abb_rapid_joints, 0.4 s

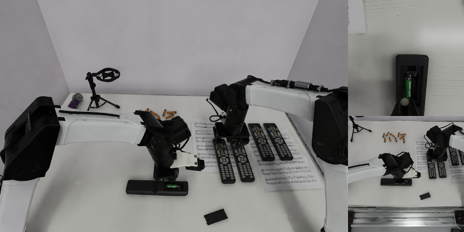R joints 33 117 97 -68 2 32, 336 -184 93, 4 -1 -100, -4 100 -1, 62. L joints -59 118 91 -48 5 31, 225 8 64, 4 -25 -97, -100 0 -5, 9. Camera -176 7 670, 76 0 -65, 1 -100 2
T_ROB_R: MoveAbsJ [33.3,116.9,96.9,-67.8,1.6,31.5], vmax, fine, tool0;
T_ROB_R: g_MoveTo 61.8;
T_ROB_L: MoveAbsJ [-58.6,118.5,91.1,-47.9,5.3,31.3], vmax, fine, tool0;
T_ROB_L: g_MoveTo 9.0;

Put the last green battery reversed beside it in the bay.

T_ROB_R: g_MoveTo 61.5;
T_ROB_L: MoveAbsJ [-60.1,119.2,92.5,-46.6,7.3,30.7], vmax, fine, tool0;
T_ROB_L: g_MoveTo 0.0;
